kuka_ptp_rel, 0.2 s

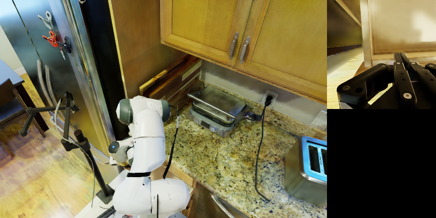R joints 42 58 14 -119 -102 155 -28, 226 389 -209, 26 -4 -97, -6 -100 2, 0. Camera -203 -220 1051, 55 45 -70, 62 -78 -1

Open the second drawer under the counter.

PTP_REL {A1 -0.28, A2 0.07, A3 0.23, A4 -0.29, A5 0.12, A6 0.74, A7 0.05}
GRIP(0.5)
